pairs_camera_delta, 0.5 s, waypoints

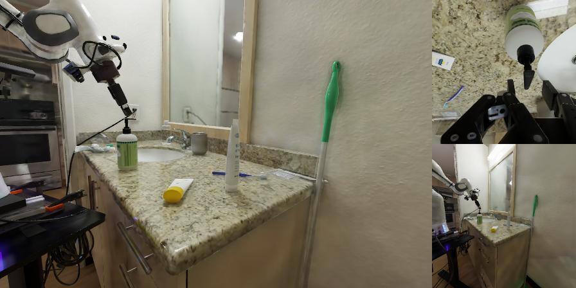R -309 -110 651, 34 88 34, -49 -14 86, 42. Camera 201, 3 -99 -15

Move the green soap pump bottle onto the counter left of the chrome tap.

position x=-5 y=+52 z=+8 rotation rx=+0.1 ry=+0.4 rz=-0.2 grip=+27
